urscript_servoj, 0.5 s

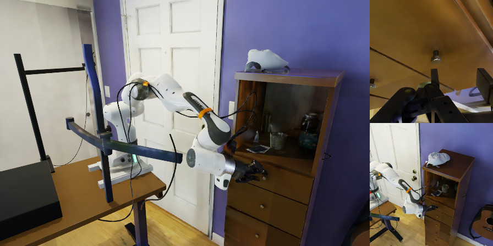R joints -83 45 3 -87 90 128 -6, 767 277 -422, 34 86 -38, 56 13 82, 46. Camera 1202 -466 77, -75 58 -31, 61 79 0
servoj([-1.4567, 0.7784, 0.0445, -1.5125, 1.5694, 2.2356, -0.1106])
rq_move(123)

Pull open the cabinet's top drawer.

servoj([-1.4171, 0.6862, 0.0083, -1.6360, 1.5505, 2.2852, -0.0500])
rq_move(125)
